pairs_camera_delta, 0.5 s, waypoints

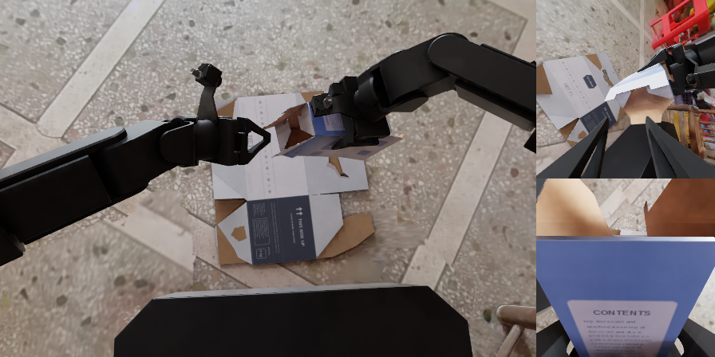R 116 -88 684, -45 29 84, -21 -95 22, 64. L -24 -68 625, 70 -13 71, 72 16 -68, 51. Camera 950, 4 -24 -97

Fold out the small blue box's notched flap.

R: position x=+0 y=+0 z=+0 rotation rx=+0.1 ry=+0.0 rz=+0.0 grip=-13 | L: position x=+2 y=-5 z=+5 rotation rx=-16.7 ry=+0.6 rz=-10.9 grip=-1
